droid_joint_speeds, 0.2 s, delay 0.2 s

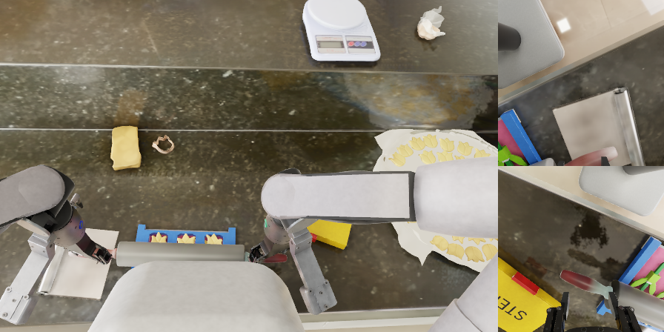R joints 143 29 -140 -126 -2 -33 45, 296 -118 96, 12 -1 -99, -37 93 -5, 50. L joints -126 65 131 -124 24 -55 -58, 315 234 67, 11 -1 -99, 39 92 4, 49. Camera -7 11 846, 56 -11 -82, -6 -99 9

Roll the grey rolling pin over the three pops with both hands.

[-0.27, 0.11, 0.13, 0.02, -0.14, 0.06, 0.16, 0.29, 0.00, 0.00, 0.00, 0.00, 0.00, 0.00, 0.00, 0.29]
